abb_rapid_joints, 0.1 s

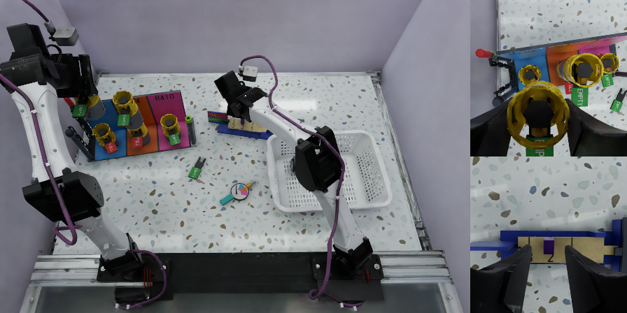R joints 37 136 122 -40 34 36, 499 -16 105, 71 -14 -69, -19 -98 0, 38. L joints 20 101 121 -69 14 13, 402 415 318, 68 -1 -73, 1 -100 3, 56. Camera -165 19 967, 49 -1 -87, -1 -100 0
T_ROB_R: MoveAbsJ [37.0,135.5,121.6,-39.8,34.1,36.3], vmax, fine, tool0;
T_ROB_R: g_MoveTo 37.8;
T_ROB_L: MoveAbsJ [19.8,101.0,121.4,-68.8,14.2,13.1], vmax, fine, tool0;
T_ROB_L: g_MoveTo 55.9;

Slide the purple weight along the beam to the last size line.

T_ROB_R: g_MoveTo 37.2;
T_ROB_L: MoveAbsJ [22.1,98.4,112.2,-56.8,15.2,13.5], vmax, fine, tool0;
T_ROB_L: g_MoveTo 42.1;
